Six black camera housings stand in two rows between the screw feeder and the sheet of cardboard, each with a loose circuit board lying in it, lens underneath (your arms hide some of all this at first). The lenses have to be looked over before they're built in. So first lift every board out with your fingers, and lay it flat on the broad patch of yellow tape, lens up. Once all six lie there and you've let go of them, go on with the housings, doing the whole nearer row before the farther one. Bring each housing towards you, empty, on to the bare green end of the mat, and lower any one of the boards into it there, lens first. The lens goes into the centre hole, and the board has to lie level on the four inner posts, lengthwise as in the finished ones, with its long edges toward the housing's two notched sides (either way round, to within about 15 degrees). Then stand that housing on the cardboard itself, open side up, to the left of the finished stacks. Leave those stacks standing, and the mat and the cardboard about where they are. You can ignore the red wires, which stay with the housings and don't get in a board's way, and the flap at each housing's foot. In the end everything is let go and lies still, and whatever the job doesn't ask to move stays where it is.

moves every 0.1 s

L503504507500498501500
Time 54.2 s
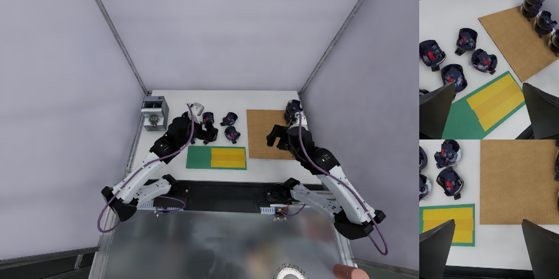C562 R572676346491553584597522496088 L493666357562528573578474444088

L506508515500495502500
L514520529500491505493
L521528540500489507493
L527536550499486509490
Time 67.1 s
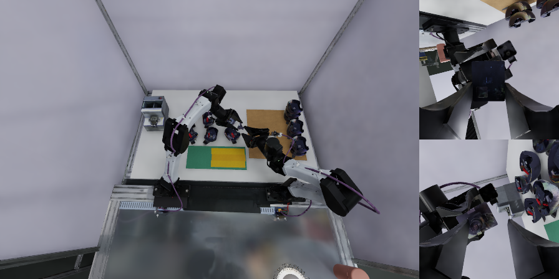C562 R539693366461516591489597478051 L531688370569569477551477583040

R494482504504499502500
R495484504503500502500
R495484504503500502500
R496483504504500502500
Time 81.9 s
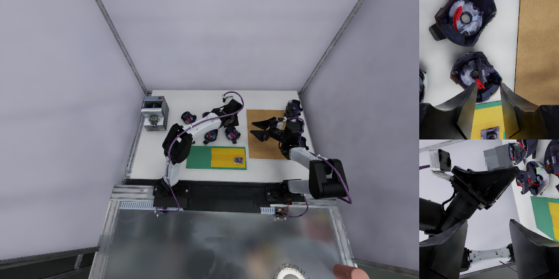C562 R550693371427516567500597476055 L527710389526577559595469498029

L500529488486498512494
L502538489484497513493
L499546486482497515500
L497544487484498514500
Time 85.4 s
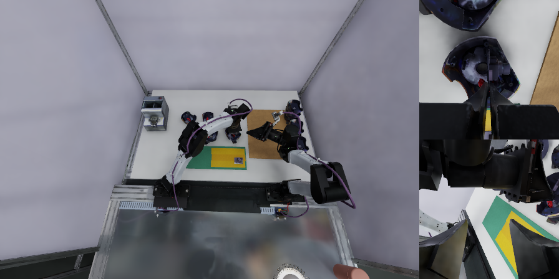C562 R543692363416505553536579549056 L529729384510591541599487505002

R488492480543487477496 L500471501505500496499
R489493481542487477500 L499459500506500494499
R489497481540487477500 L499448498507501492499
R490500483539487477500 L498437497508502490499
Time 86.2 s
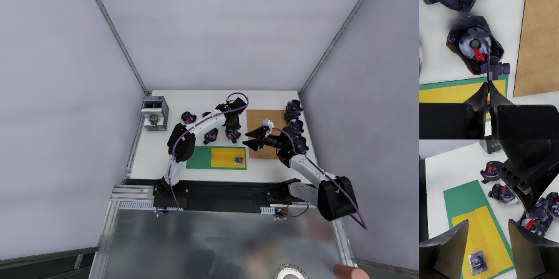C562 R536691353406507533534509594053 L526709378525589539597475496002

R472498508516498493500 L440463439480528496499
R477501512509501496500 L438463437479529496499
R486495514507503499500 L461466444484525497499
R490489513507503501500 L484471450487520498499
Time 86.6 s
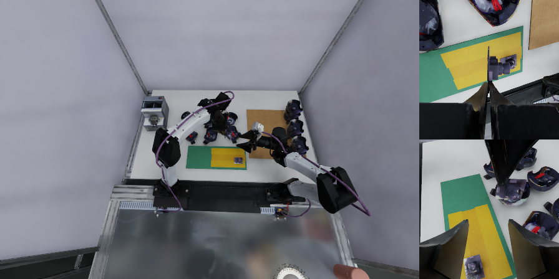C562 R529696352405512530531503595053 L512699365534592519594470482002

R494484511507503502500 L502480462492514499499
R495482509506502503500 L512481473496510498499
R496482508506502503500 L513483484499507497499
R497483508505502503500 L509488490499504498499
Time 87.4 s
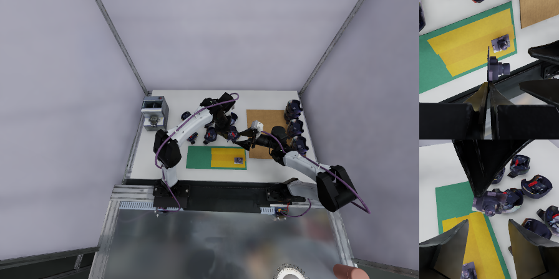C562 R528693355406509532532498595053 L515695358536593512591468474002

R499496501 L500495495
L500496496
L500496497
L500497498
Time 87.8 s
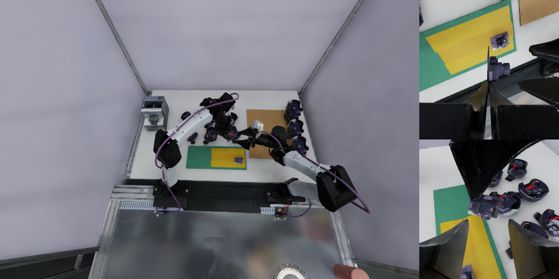C562 R528692355406507533533497594053 L515694357536593510591467474002

R501502499 L500497499
R501502499 L500498500
R500502499
R500502499
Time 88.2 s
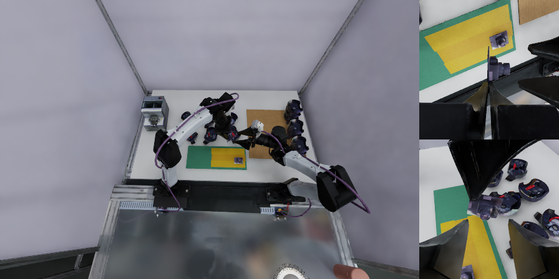C562 R528692355406507533533497594053 L515694357537593510591467474002

R501502499
R501502499
R501502499
R501502500
R501502500
R501502500
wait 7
R494505500498498499500
R488509501496497498500
R483510503495496497500
R480507504496495498500
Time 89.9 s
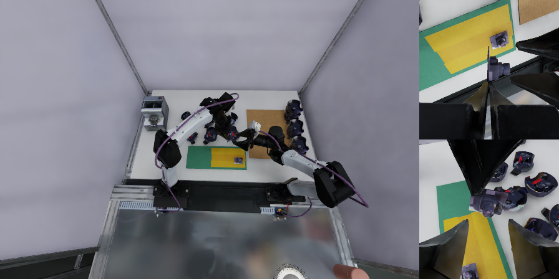C562 R525696355405511530530502595053 L515694357537593510591467474002

R483498506499496499500
R487494507
R492492505
R493491504
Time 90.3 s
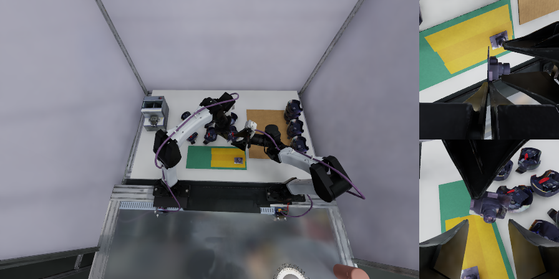C562 R523698355405513528528503596053 L515694357537592510591467474002

R495490504
R495490504
R495490504
R495490504
R496491504
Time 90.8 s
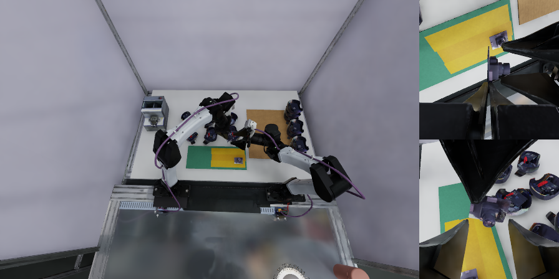C562 R522696356405512528528502596053 L515694357537592510591467474002

R497496502
hold
hold
hold
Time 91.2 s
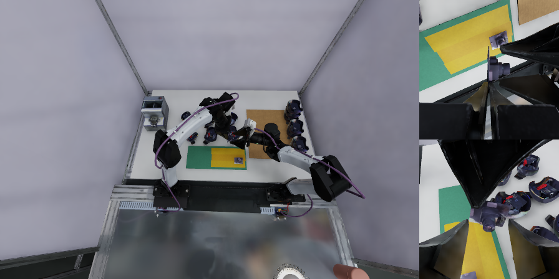C562 R521695356404512527527502596053 L515694357537592510591467474002

hold
hold
R501501500499500500460
R501501500499500500460
R501501500499500500464
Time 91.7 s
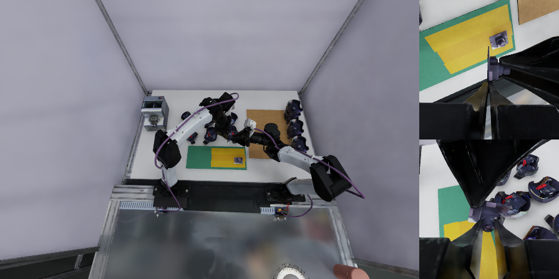C562 R521695356405512528528501596015 L515694357537592510591467474002

R500500500500500500491
R500501500500500500492
R500500500500500500492
R501500500500500500492
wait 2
L500500500500500500514
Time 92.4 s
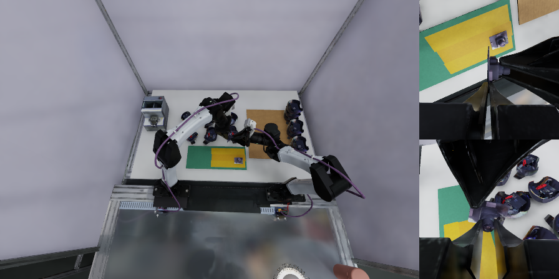C562 R521695356405512528528501596015 L515694357537592510591467474002

L500500500500500500512
L500500500500500500510
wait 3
L494493497499500501500
L489485494498500502500
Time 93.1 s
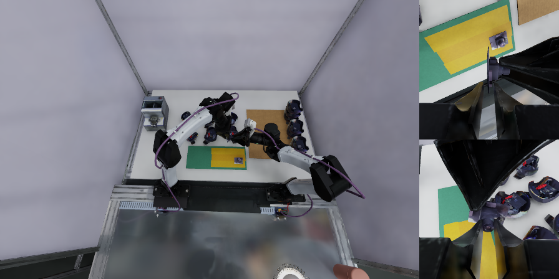C562 R521695356405512528528501596015 L515693357537592510591467474013

R503509500498501498490 L486473495499500501500
R507519501496502497490 L483463496
R510525501490508492490 L480476513503498499507
R512530501485513487490 L477493530506494499507
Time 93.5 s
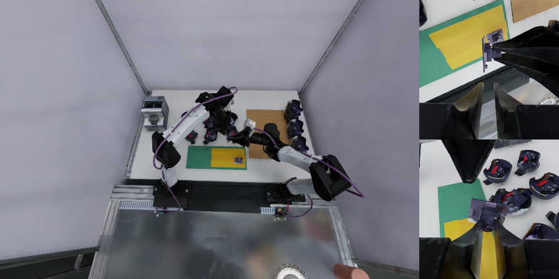C562 R522698357405516529530505595015 L513684358539591514590465473017

R515532500479519482490 L473520549507491499515
R517527499478522479490 L473538564509489500510
R515518499478524477490 L474550572510488500517
R517516500476527476490 L476551577512488499511
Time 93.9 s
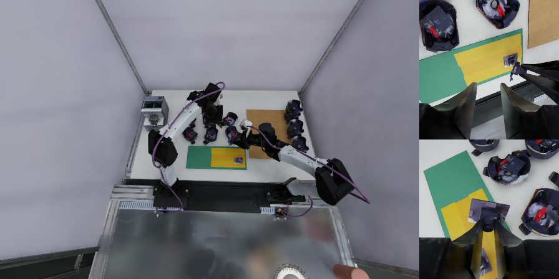C562 R525705356417539539547515587015 L503691374538589526592466482034

R519520499474529475490 L479553580512488499517
R522524497472530474490 L479558581512488499510
R523528496471530473490 L478561580510488500517
R523530495470530472490 L476561576510488500510
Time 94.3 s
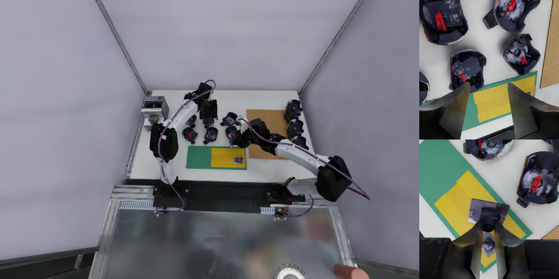C562 R527708356438566544569519569015 L496704396535585540594466490053

R524529492470530472490 L479553567509490500513
R524526490471530472490 L481548557507491500507
R523523490472530473490 L486539542505493500507
R523521489473530473490 L489534531503495501500
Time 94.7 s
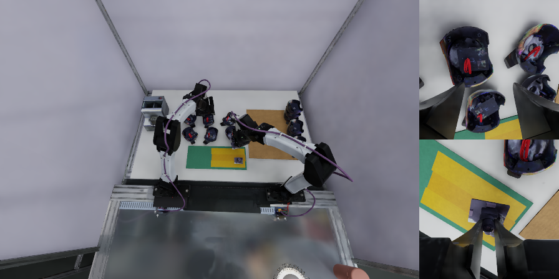C562 R529714356467588534588516545015 L491715411531582549594466496064

R520521491476528476490 L492526520502496501500
R517520492478525478490 L493522514
R514526494486519485490 L494520509
R510531495492513490490 L494521506498498501500
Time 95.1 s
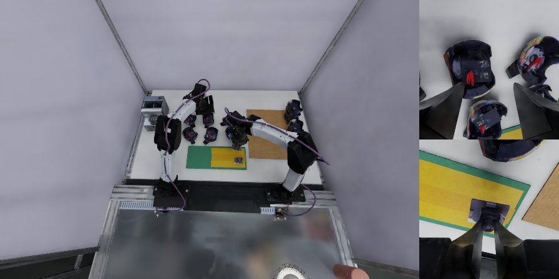C562 R531720357488597521597507524015 L490716414531579552594466496064

R511529494497508494490 L493522504497498501500
R510527495500505496490 L493522503496498502500
R509523496500504496490 L493522502496498502500
R507518498501503496490 L494522502496499502500
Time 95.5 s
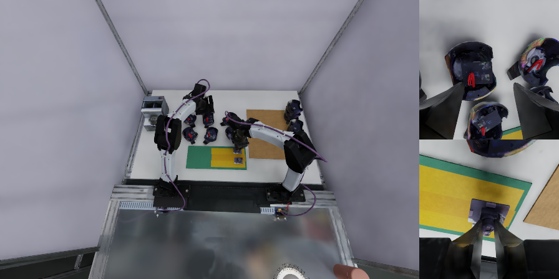C562 R532726355490598519598506520015 L490717415531580552594466497064

R506512499501503497490 L495519501497499501500
R506511499501502496490 L496512501
R507510498500502496490 L498503500
R507509498500502496490
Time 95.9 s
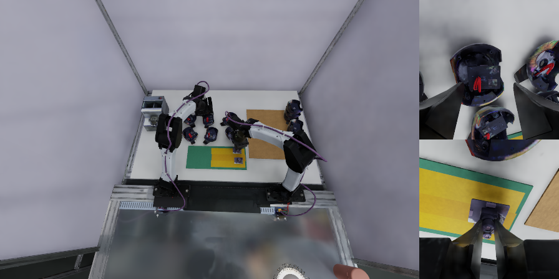C562 R532727355490597520598506520015 L489721416530581550594467499064

R507514497499502495490 L501500498
R508519497498502494490 L500500498
R507520497497502494490 L501499498
R506518497497501494490 L501499499
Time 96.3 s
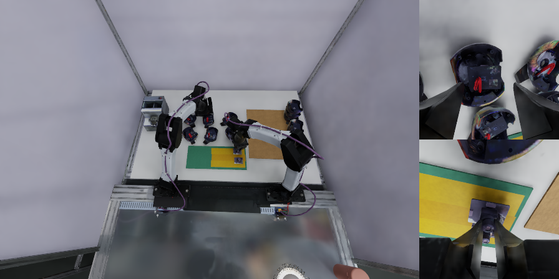C562 R533730355493598518598504519015 L488722415529581550594467499064

R505511498498501496490 L501499499
R504507499499501497490 L501498499
R504503499 L501498499
R504503499 L500498499
R504503499 L501497500
R504503499 L501497500
R504503499 L501497500
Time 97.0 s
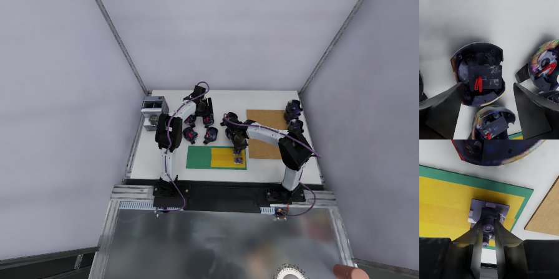C562 R533732355494598517598502519015 L488722415529582550594467499064

R503503499 L500497500
R503503499 L500497501
R502502498 L500497501
R502502498 L500497500
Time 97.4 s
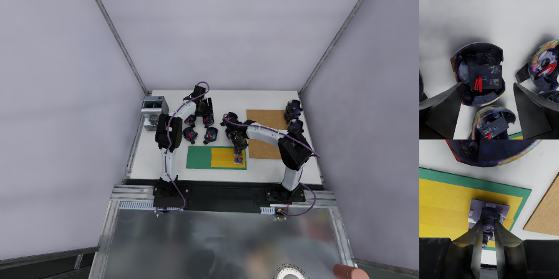C562 R534733355496598517598501518015 L488722415529582550594467499064

L500497501
L500497501
L500497500
L500497500
L500497500
L500498500
L500497500
L500498500
L501498500
L500498500
L500498501
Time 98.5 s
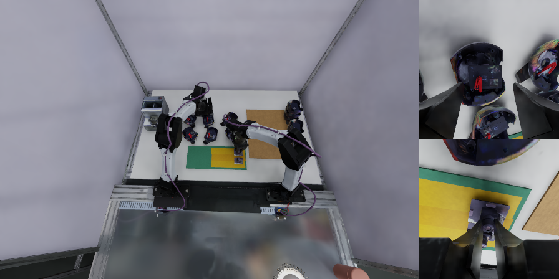C562 R534733355496598517598501518015 L488722415529581550594467499064

L500498501
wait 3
R499501502 L501506500499500500500
R499502504 L501513499498500501500
R499502504 L502518498497500501496
R499502504 L502523499496500501500
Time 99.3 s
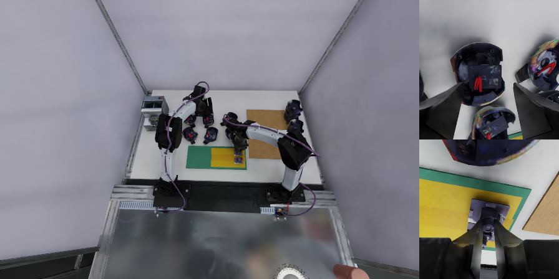C562 R534733355496599517598501518015 L488722415529581550594467499063

R499501504501500500522 L502525499495500501500
R499500504501500500522 L502526499495500501500
R499500504501500500520 L502526499495500502500
R499500504 L502526499495500502500
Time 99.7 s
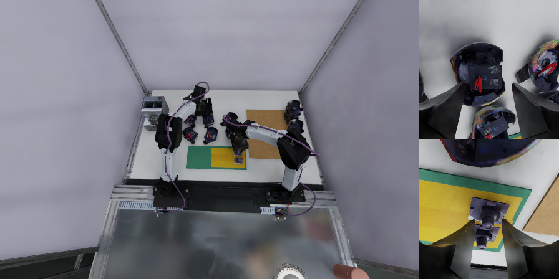C562 R534734355497599516598500518036 L488722415529582550594467499061

R499499504 L502524499495500501500
R498498504 L502523499496500501500
R498497503 L502522499496500501500
R498497503 L502520499496500501500
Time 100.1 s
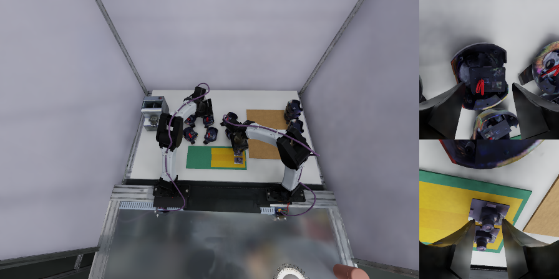C562 R534734355497599516598500518036 L488726415529583548595468499061

R498497502 L503517499497500501500
R499498502 L505511501498500500500
L505506502
L505502503500500500500
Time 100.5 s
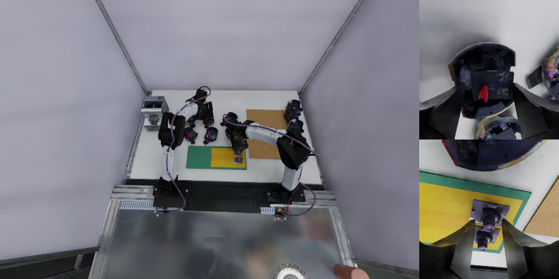C562 R534734355497598517598500518036 L489732414528585544595469500061

L504498504
L503495504
L503494504
L502494504
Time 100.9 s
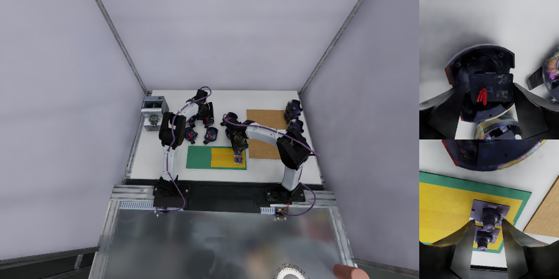C562 R534734355497598517598500518036 L489732414528585544595469500061

L502494504
L501496502
hold
hold
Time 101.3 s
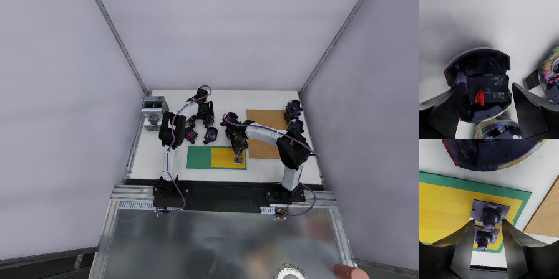C562 R534734355497598517598500518036 L490731415528585545595469499061

hold
R501490499502500502500 L500500499499500500478
R501480498504500504500 L499500499499500500478
R501465497506500506500 L499500499499500500484
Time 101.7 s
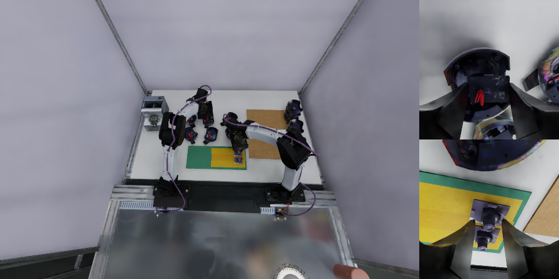C562 R533733356496598518598501518036 L490731416528585545595469500051

R501449496507499508500 L499501498499500500489
R497442498504502514500 L499499500500500500489
R492442500499504519500 L499496501501500499489
R486451507495509529505 L499495501
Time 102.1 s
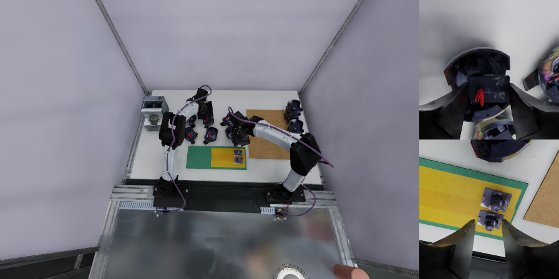C562 R531718358483595525598513517036 L490731415528585545595469500051

R483459511491512537505 L499494502
R481464511489515543507 L499494502
R476462513490515547500 L499494502
R473461513491515549505 L499495502
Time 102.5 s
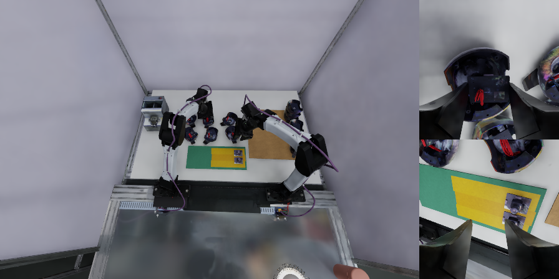C562 R530709364457587523589545498044 L490731415528585545595469500051

R472460512491514550500 L499495502
R472459513492514550505 L499496502
R474456515492514551500 L499496502
R476455514494513549506 L499488501503500499490
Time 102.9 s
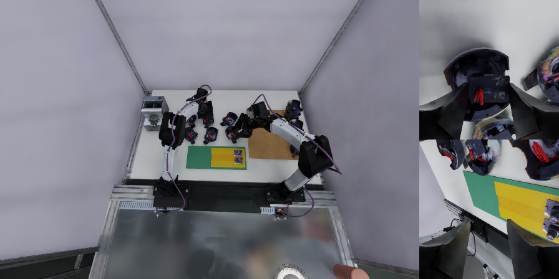C562 R525704370431567526563574477049 L490730416528585545595469500051

R478453514495512547500 L499479501505500498490
R481453512497510543500 L500467500507500497490
R483453510498509540500 L500455500510500496490
R488457508499507534500 L502445499512500494490
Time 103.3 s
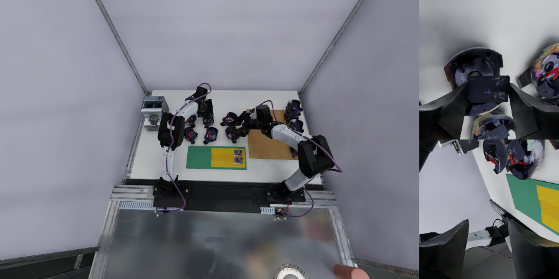C562 R520699374417543535530588464052 L490724416529582549594467498051

R491464505499506528500 L503444497512500492490
R494472502499503522500 L508453485509500484490
R496481499498501517500 L514462474505500475490
R498489496498499512500 L518468460502500465490
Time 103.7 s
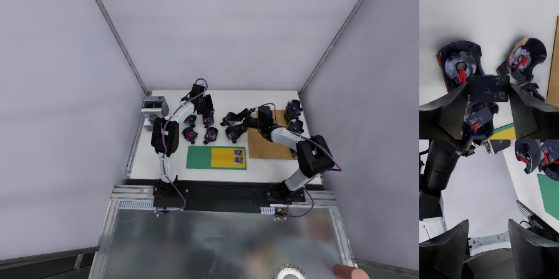C562 R518691377413527541511592462052 L492711412539573556589455496051

R499496494497498508500 L521465456502500458490
R500500492498498506500 L522460455503499454490
R500502491498497504500 L524454456504499452490
R500503491498497503500 L525453459505499453490
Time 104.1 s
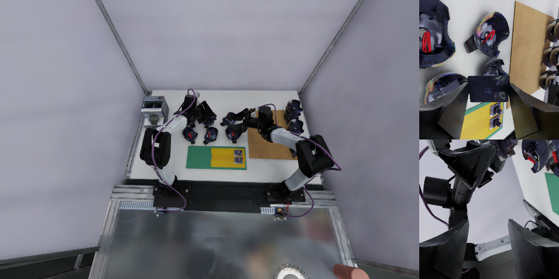C562 R518690378412524541507592461052 L496705397560556557567426502051

R500503492499497503500 L523455460505499455490
R500503493499497502500 L521457462505499458490
R500502495499497502500 L519458463505500460490
R500500497 L518460464505501463490
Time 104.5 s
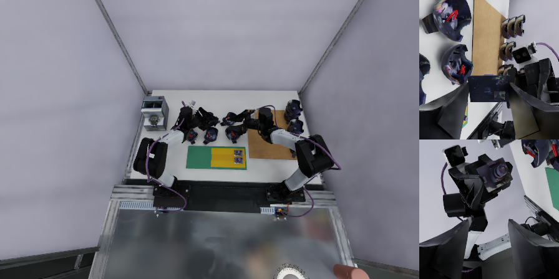C562 R518691376411523539506591460052 L500699386573531561536407505051

L517461463505501465490
L514467467504501470490
L511471471504501475490
R501501502 L506475479504500481490
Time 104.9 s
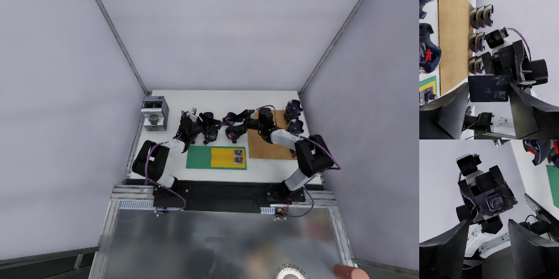C562 R518691375410522538506591460052 L505694377579513560511401506051

L503480484504499485490
L500487488504499490490
L499492490503499493490
L499495492503500496490
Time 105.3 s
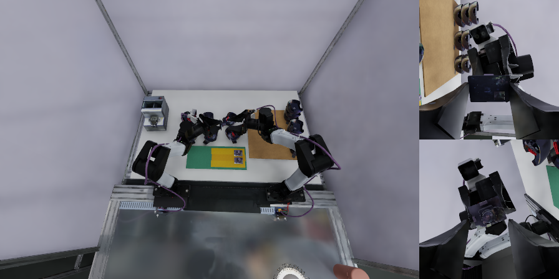C562 R518691375410522538506591460052 L506690376579505561502400505051

L498498493502500497490
L499500492
L499501492
L499502492
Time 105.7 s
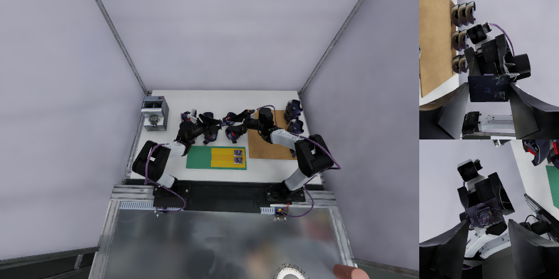C562 R518691376410522538506591460052 L506690375579503561501400505051

L499502494
L499499497
L499497499
L499498500
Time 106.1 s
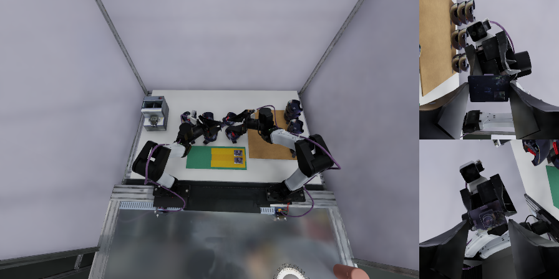C562 R518691376410522538506591460052 L506690374579502561500400503051

hold
hold
hold
R495499498501500499500
R490498496501498500500
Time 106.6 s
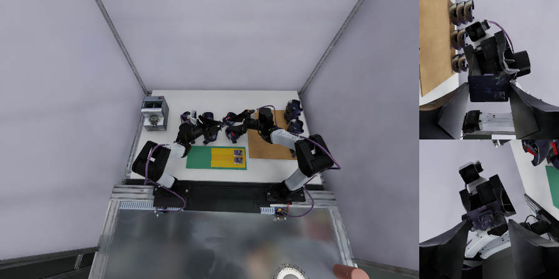C562 R518691376410523538506591459052 L506689374579501561500400503051

R486497495501497500500
R483497495502496500500
R482495495502496500500
R484493497502496501500
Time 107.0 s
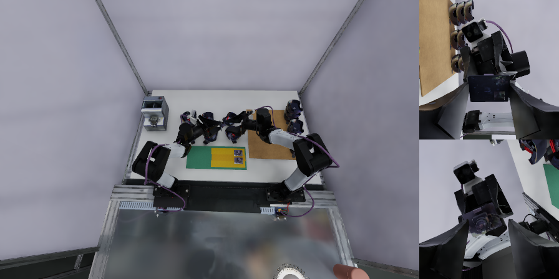C562 R515693375410524536507591458052 L506689374579501561500400503051

R489491499503497501500
R492491499503498501500
R493491498503498501500
R493491498503498501500
R493491498503498501500
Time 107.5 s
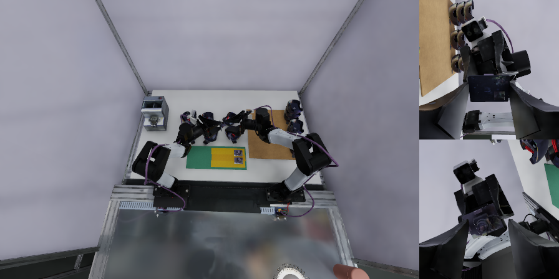C562 R514692375409524535508591459052 L506689374579501561500400503051

R494492498503498501500
R496494499
R498497499
hold
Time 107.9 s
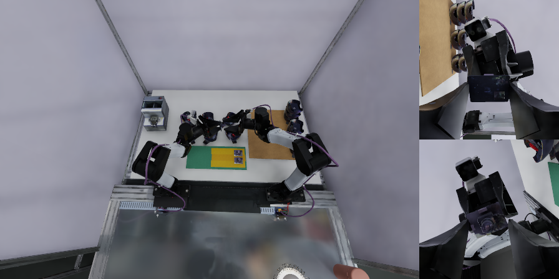C562 R513691374409523535508591460052 L506690374579502561500400503051

hold
hold
R500499500501500500460
R500499500501500500460
R500499500501500500464
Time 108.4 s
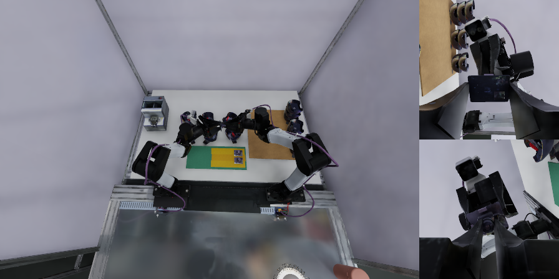C562 R513691374409523534508591460015 L506690374579502561500400503051

R500499500501500500491
R500499500501500500492
R500499500500500500492
R500499500500500500492
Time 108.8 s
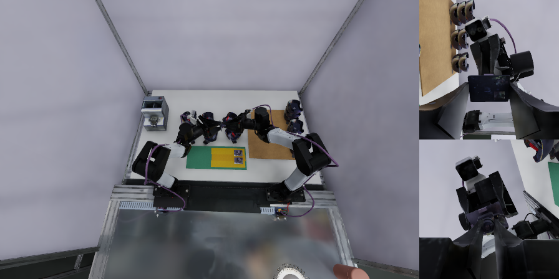C562 R513691374409523534508591460015 L506690374579502561500400503051

hold
hold
L500500500501500500515
L500500500500500500515
L500500500500500500513
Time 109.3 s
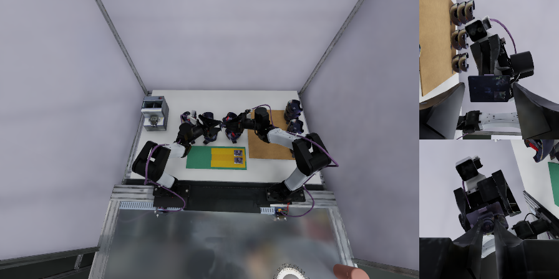C562 R513691374409522534508592461015 L506690374579502561500400503064

hold
hold
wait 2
R507504500499501497490 L492501496500501501500
R513508500498501495490 L484503493500502502500
